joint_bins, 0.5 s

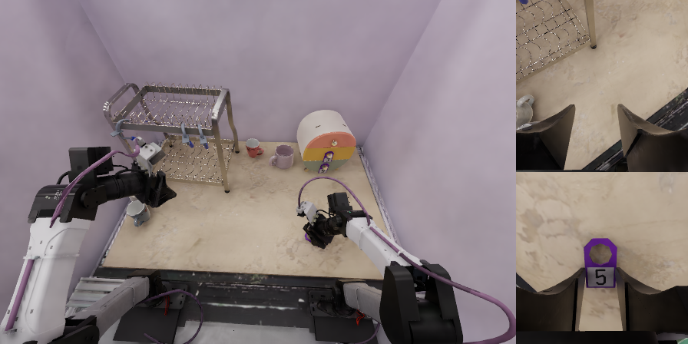R joints 4 71 35 -37 -23 -48, 211 -247 39, 23 40 -89, 83 -56 -3, 39. L joints 4 57 76 -62 31 25, 238 244 307, 66 -47 -58, -58 -81 1, 55. Camera -91 -47 801, 63 4 -78, 4 -100 -1

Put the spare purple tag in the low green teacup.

116 164 203 51 177 102 80 128 128 128 128 128 128 158
